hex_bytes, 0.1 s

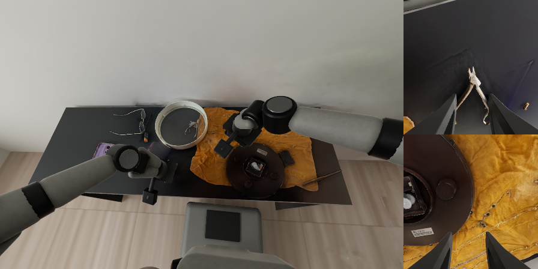R 88 540 241, 1 100 -1, -75 1 67, 34. L -175 623 157, 5 99 14, -96 1 28, 32. Base. Camera 631, -7 89 45, 100 7 0

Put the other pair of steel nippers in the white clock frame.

7A96988018068008949F5800800800800800800FEF800800800
